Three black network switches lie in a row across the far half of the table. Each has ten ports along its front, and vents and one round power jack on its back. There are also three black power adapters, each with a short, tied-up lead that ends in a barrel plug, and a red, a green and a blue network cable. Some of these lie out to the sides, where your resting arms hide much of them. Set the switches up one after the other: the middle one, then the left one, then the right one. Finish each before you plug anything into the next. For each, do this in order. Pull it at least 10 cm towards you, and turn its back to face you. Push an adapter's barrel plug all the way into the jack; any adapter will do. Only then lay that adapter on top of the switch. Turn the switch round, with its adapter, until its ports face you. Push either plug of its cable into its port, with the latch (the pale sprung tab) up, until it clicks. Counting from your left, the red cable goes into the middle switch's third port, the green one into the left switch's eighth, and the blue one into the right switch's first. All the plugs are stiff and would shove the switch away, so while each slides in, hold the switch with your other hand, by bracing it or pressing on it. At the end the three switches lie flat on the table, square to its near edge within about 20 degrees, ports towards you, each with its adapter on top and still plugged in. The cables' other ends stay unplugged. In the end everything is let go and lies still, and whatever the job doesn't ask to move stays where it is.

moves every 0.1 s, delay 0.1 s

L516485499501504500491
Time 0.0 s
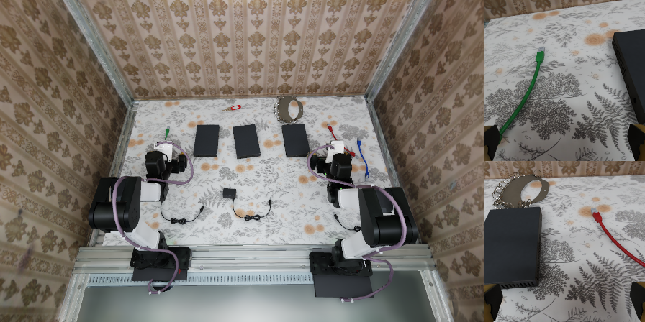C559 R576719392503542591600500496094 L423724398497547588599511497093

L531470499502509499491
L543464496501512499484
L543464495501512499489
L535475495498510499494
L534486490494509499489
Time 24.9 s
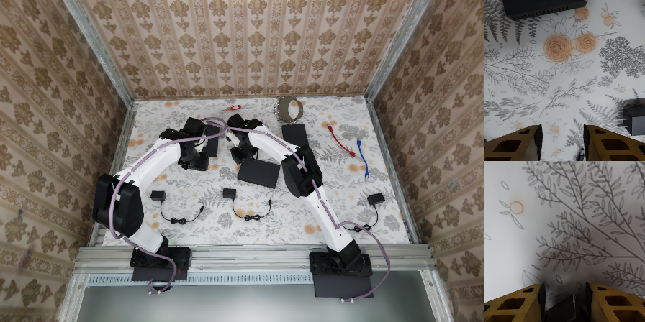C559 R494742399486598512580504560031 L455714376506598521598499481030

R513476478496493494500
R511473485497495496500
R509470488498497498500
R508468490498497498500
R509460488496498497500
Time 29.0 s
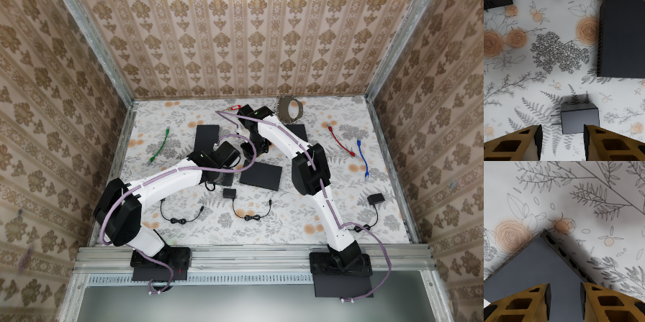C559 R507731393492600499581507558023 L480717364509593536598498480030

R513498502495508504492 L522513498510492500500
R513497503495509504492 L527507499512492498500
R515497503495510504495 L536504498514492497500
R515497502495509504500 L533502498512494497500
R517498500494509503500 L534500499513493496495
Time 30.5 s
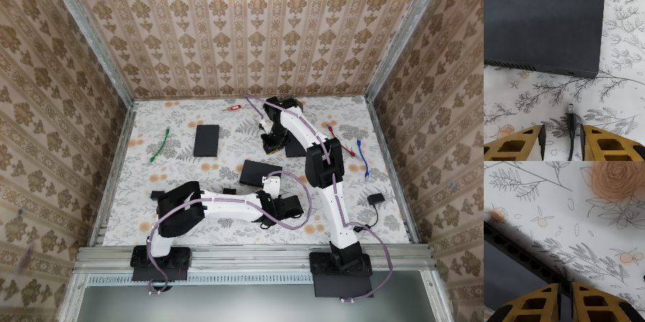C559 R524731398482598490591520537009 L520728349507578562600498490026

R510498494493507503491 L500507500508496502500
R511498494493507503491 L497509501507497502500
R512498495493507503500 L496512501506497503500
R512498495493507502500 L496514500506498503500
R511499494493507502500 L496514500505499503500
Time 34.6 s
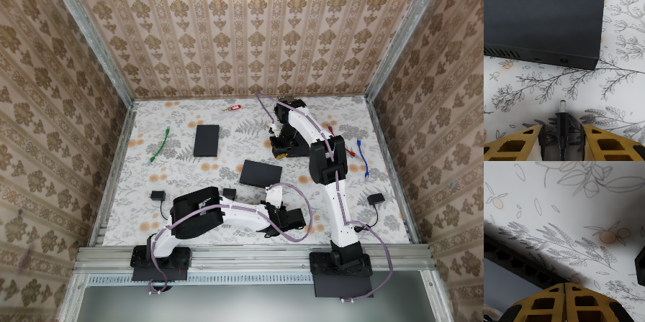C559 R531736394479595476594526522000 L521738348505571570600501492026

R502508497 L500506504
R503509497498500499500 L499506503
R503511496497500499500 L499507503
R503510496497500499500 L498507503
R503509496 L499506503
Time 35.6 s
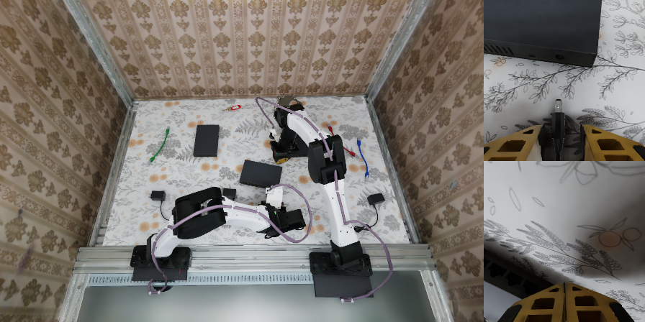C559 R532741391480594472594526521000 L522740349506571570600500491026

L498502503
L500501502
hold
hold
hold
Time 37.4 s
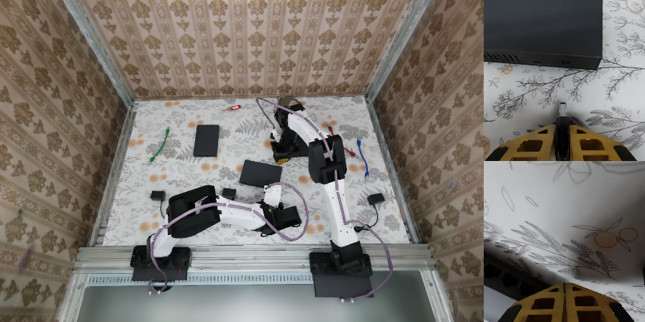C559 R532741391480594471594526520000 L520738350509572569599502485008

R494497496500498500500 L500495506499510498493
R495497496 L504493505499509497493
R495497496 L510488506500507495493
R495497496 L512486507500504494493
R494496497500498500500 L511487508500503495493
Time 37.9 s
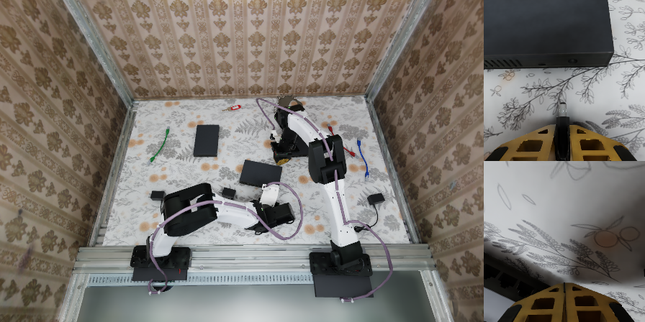C559 R533742390481594470595526520000 L518740351513573567597505476008

R493496497 L509489509500502495493
R493495497 L509490508500502496493
R493495497 L509490505499501496493
R493495497 L509491503499501496493
R493495497 L509491502499501495493
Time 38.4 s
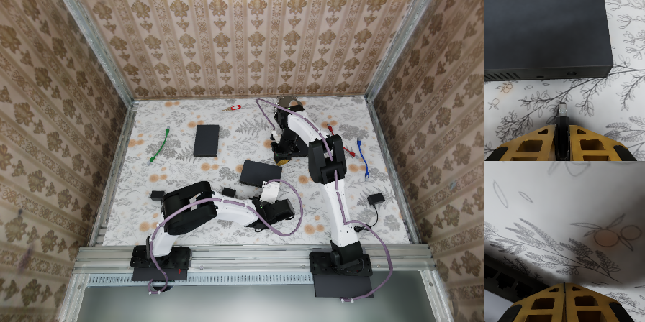C559 R533742390481593470595526520000 L518740353514573567597505475008

R493495497 L509490502500501495493
R494495498 L508490502500501495493
R496495499 L508490503500500495493
R499495500 L507491502500500496493
R500496500 L506491502500500496493
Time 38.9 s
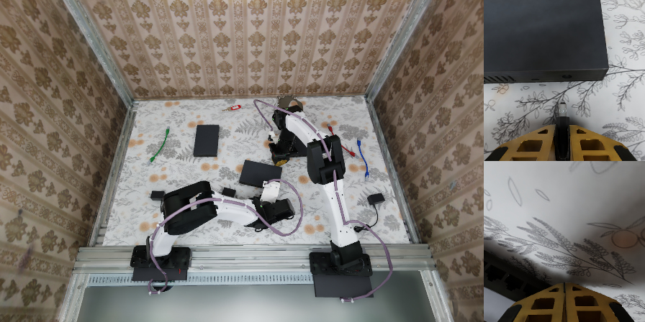C559 R531742389481593470594526521000 L519740353515573567596504474008

R500496500 L506491501500500497493
R500496500 L506491501500500497493
R500496500 L505491502
R500496500 L503492501
R500496500 L501496501
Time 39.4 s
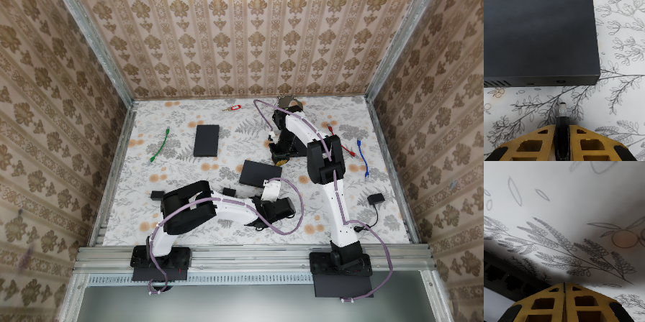C559 R531742389481593470594526522000 L520739354517573566596502474008

R500496500
R500496500
R500496500 L498502499
R500496500 L498502499
R500497500 L498502499
R500497500 L498502499
R500498500 L498502499
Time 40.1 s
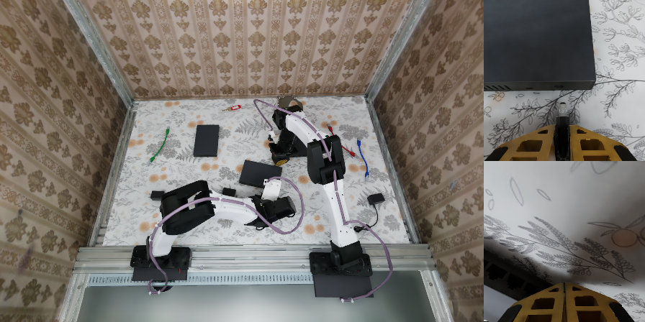C559 R531742390481594470594526522000 L521738354518573567597501474008

L498502500
L498502500
L498501500
L498502500
L498502500
L498502502
L497502505
L498502508
L500502509
L502502507
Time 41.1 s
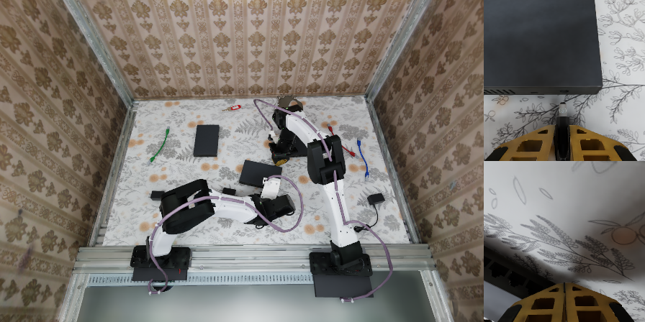C559 R531741390481594470594526522000 L520738356517573567597501475008

L504501504
L505501502
L505502501
L504502501
L504502501
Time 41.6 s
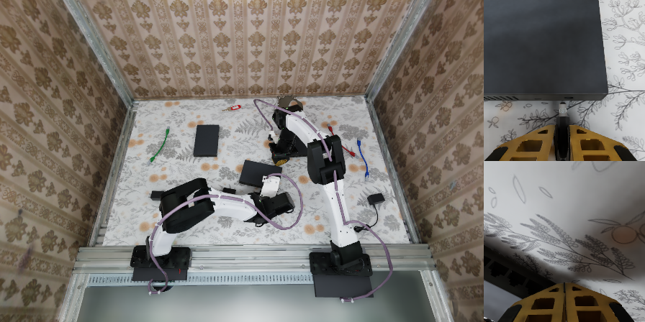C559 R531741389481594470594526522000 L520738357516573566597501475008

L503502501
L503503501
L502503501
L502503501
L501504500
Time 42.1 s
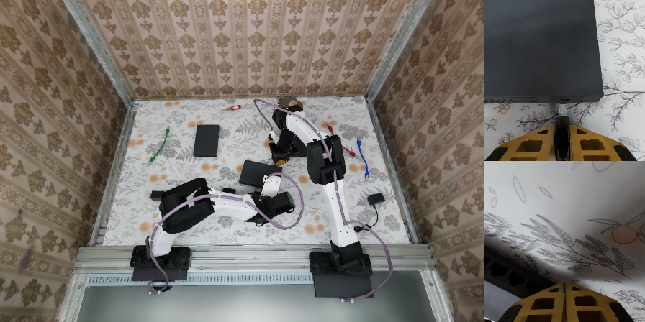C559 R531741389481594470594526522000 L521737357517573566597501474008

L500504500
L500502500
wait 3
L500501501
L500502501
L500502502
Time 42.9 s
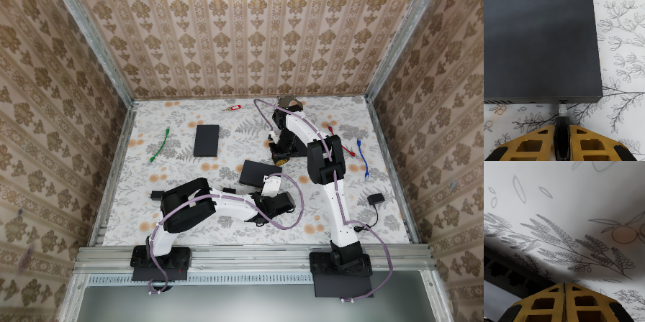C559 R531741389481594470594526522000 L521738357517573566597501474008

L500501503
L501500504
L501500504
L502499503
L501499502
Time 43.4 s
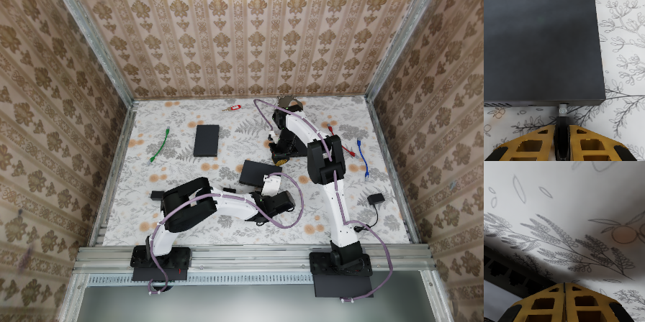C559 R531741389481594470594526522000 L521739358517573566597501474008

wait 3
R499500497498500500500
R499500494
R499500493497500500500 L501499502
R498500493496500500500 L501499504
R498500488495499500500 L501497509502499499493
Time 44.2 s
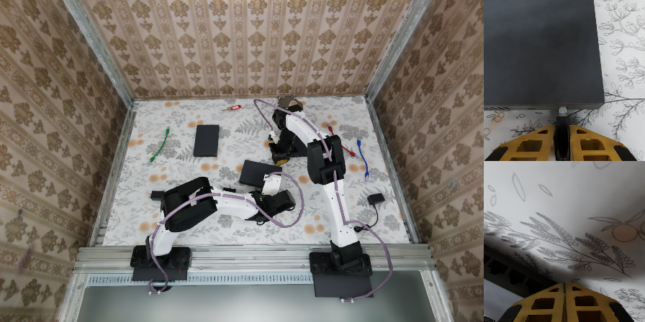C559 R531741389481593470594526522000 L521739359517573566597501474008

R497499483493499501500 L501495512503498498493
R497499479492499501500 L501493516505497497493
R497499476490499501500 L501492519505496496493
R496499473489499501500 L501491521506495496493
R496500473489499501500 L501491521506495496493
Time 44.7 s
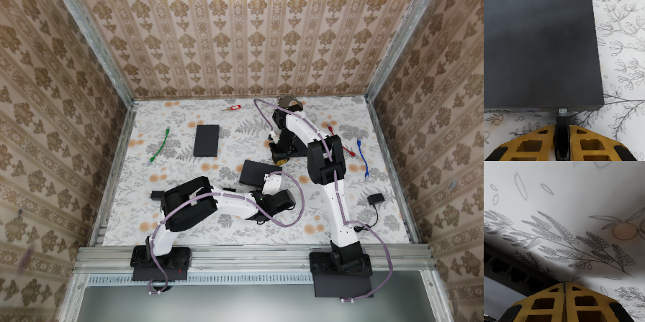C559 R531741389481594470594526522000 L522739359517573566596502473008

R496500470488499501500 L501489523506494495493
R496500467487499500500 L500488525507493495493
R496501464485499500500 L500487528508493494493
R496501462484499500500 L500486529508492494493
R496502462483499500500 L500486528508492494493
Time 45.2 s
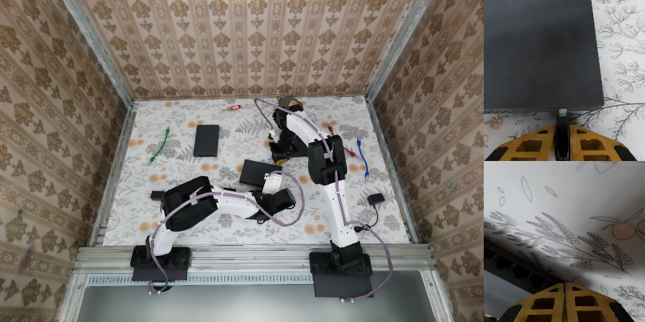C559 R531740390480594472594526522000 L522739360517573566596502473008

R497502462483499500500 L500486527508492494493
R497502461483499500500 L500486527508492494493
R497502461482499500500 L500486526508492494493
R497502461482499500500 L500486526508492494493
R497502460482499500500 L499486526508493494493
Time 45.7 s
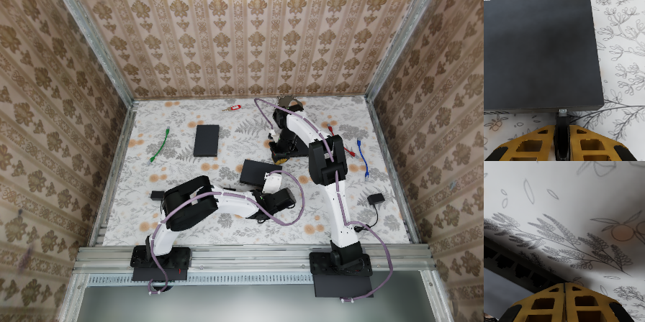C559 R531740390480594473594526523000 L522739360517573566596501473008

R497502461482499500500 L499486526508493494493
R497503461482499500500 L499486526508492494493
R497503460482499499500 L500484529509491493493
R497503459481499499500 L501482531510491492493
R497503459481499499500 L502480533510490492493
R498504459481499499500 L502478530511490492493
R498504458481499499500 L502477531511490492493
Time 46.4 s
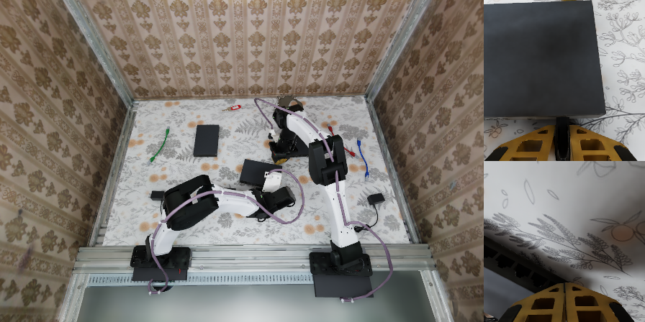C559 R531740390480594473594526523000 L522739362517573567597501474008

R498504457480499499500 L503476533511490491493
R498505457480499499500 L503473535512489490493
R498505456480499499500 L503473535512489490493
R497505456480499499500 L503473535512489490493
R498505456480499499500 L503473534512489490493
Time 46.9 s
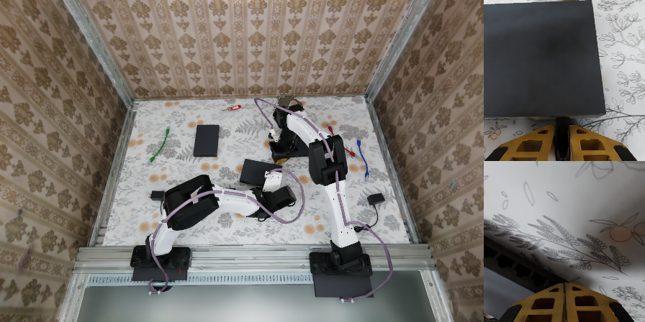C559 R531740391480594474594526523000 L522739362517573567597501474008

R498505455479499499500 L503473534512489490493
R497505455479499499500 L503473533512489490493
R497505455479499499500 L503473533512489490493
R497505455479499499500 L502473533512489490493
R497505455479499499500 L502473533512489490493
R497505455479499499500 L502473533512489490493
R498504463482499499500 L501482521508493494493
R499503471486499499500 L500491508504497497493
R499503475488499499500 L500496503502498498493
R499502486492499500500 L499498501501499499493
R500501496497500500500 L499500498500499500493
R500501499498500500500 L499500498500499500514
R500503502500500500500 L499500498500499500511
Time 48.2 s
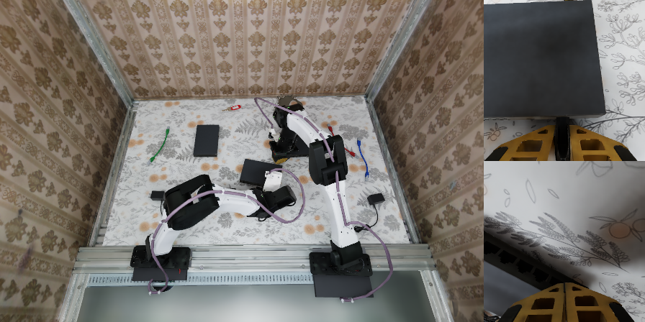C559 R531739390480594474594526523000 L522739362517573567597501474009

R499489509504500502500 L499486496501500498515
R499476515508500503500 L499473494501500497506
R500466519510500504500 L495465493500503498505
R502460520511500504500 L490457492499506499500
R507464512509500503500 L484462492497511503500
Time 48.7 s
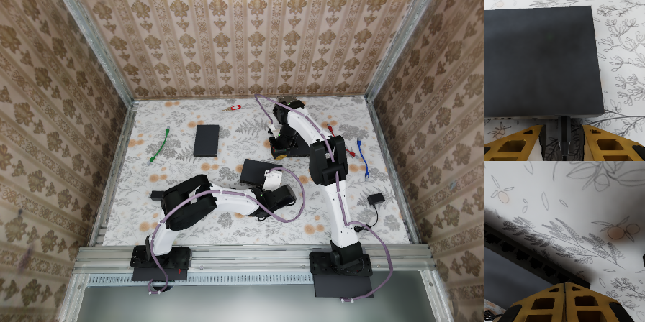C559 R530734394478595479593526524000 L522735362518572567596500474025

R510471504506500501500 L476476491494516508500
R518481494504501499500 L467493492492519514506
R523490489503503498500 L463502491490521517506
R528494485504504497500 L465501489490523517507
R527495492508504496500 L468498488490524516500
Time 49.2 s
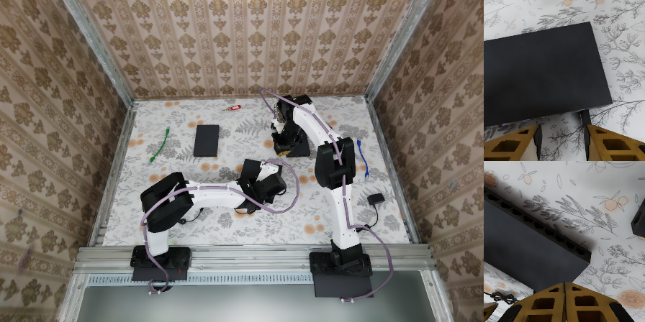C559 R532724390477596481593527524000 L516727363523578559591505458032

R526494497511505496500 L469496487490525516505
R525494500513505496500 L468497486489525516500
R526495501514506496500 L466498485489525516505
R527495502514506496500 L466498484489525516500
R527494502514507496500 L466497484489525516505
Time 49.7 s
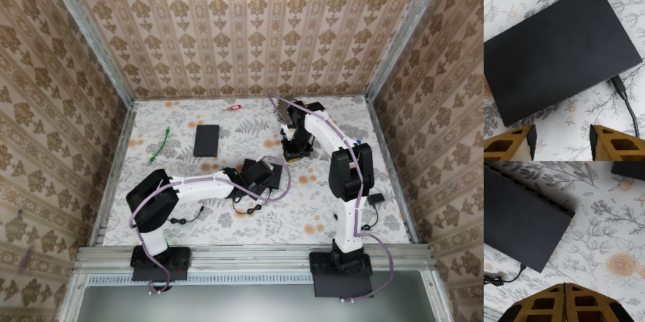C559 R540720381480597487595522523000 L506726363522587545576514436040

R527494502513507495500 L467496484488525515500
R527495501513507495500 L469495484488525515505
R526495500512507495500 L471492486488525514500
R527497500512507495500 L472493485488525514505
R527497500512507495500 L471498484486524514500
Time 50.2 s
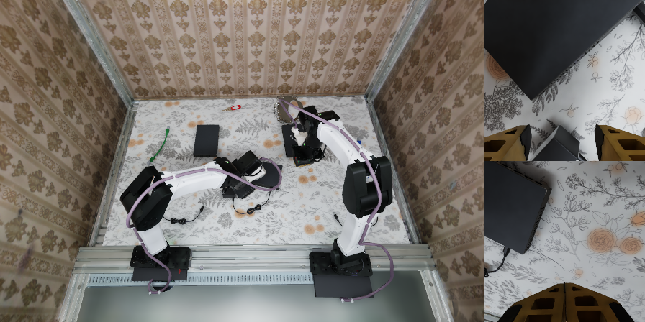C559 R548716374483599496596517520000 L495727363513595529553518417047

R526498501511507495500 L470501483486523515500
R523499503510507495500 L472502483486521514500
R521500505509506495500 L475504483487518513500
R516502508508506496500 L481505483488513510500
R515504508507505496500 L484503483489511508506
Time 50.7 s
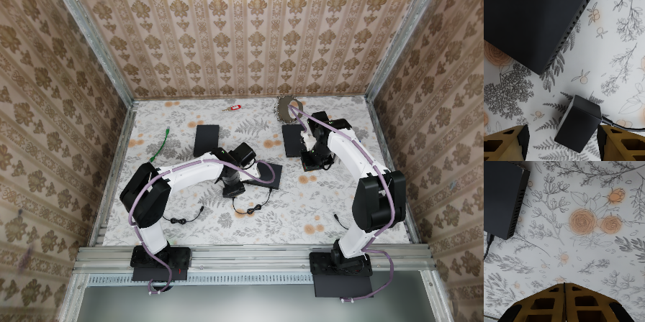C559 R555714369487599502598512517000 L488727363505598518531516406050

R514505508507505497500 L485501484490510507506
R515505507506505497500 L485499486491509506500
R516504508506505497500 L484499486491509506500
R515503508507505496500 L484500486491509506500
R514504507506505496500 L485500486490508506500
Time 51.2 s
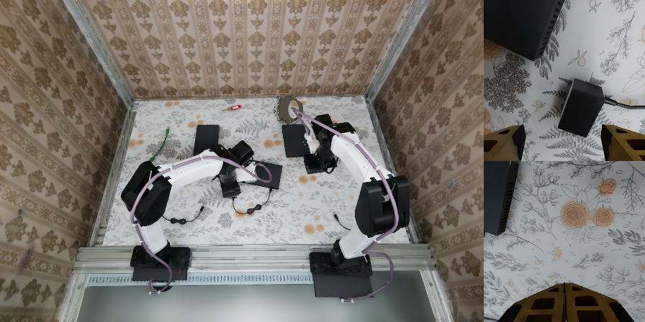C559 R558715367489599503598511515000 L484727362500599514521514403055

R512504509506504497500 L488500486491506505500
R510503511506504497500 L491500486492504504500
R510504512506504497500 L492500485493503503500
R509504512506504498500 L493500485493502503500
R509503512506503498500 L494500486493501503500
